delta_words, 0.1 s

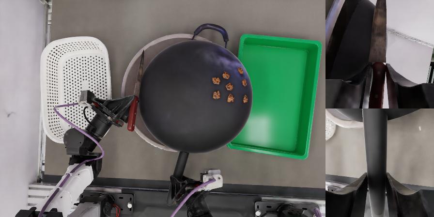R -45 764 -182, -35 59 73, 81 58 -8, 30. L -179 695 58, 58 10 81, -19 -95 26, 24. Camera 857, -12 99 4, 99 12 0

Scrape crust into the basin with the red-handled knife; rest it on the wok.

R right 0 close 30 L right 51 up 83 near 9 tipaway 8 cw 8 tipleft 5 close 24
